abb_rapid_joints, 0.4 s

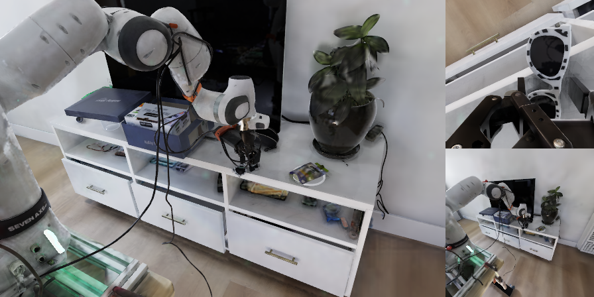R joints -22 62 5 -83 -14 147 19, 654 -212 23, -1 -4 -100, 45 89 -4, 52. Camera -187 -624 700, 72 44 -54, 48 -87 -7
MoveAbsJ [-21.9,62.3,4.7,-83.2,-14.2,146.7,19.2], vmax, fine, tool0;
g_MoveTo 51.8;

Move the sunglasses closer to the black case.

MoveAbsJ [-21.9,61.7,4.8,-83.9,-14.0,146.4,19.2], vmax, fine, tool0;
g_MoveTo 41.4;
